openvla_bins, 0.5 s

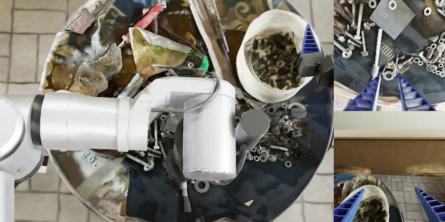R 286 -138 743, -6 -84 53, 100 -7 2, 103. L 59 107 838, 0 26 97, 94 -33 9, 36. Camera 879, 0 -26 -97

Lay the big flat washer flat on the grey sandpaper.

128 128 128 128 128 128 255 132 141 126 128 129 132 91
